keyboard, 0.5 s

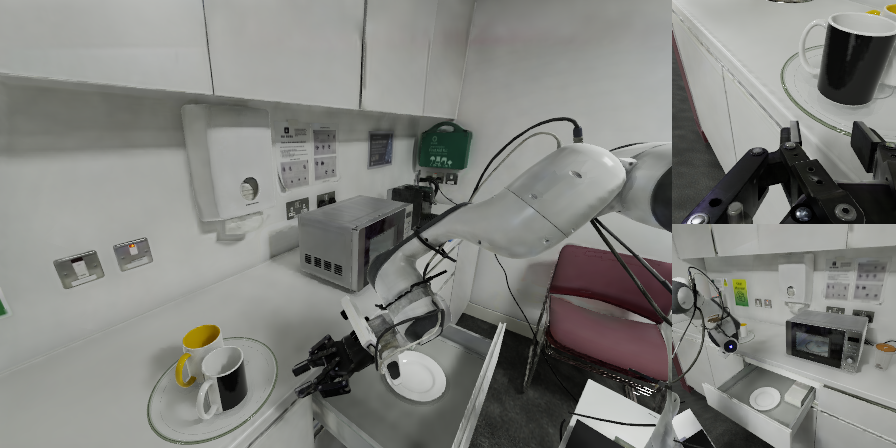R -77 483 423, -90 34 -25, -28 -4 96, 44. Camera 548, 0 32 95, 100 0 0

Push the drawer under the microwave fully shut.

> d57 f17 s20 i4 q4 l8 x44
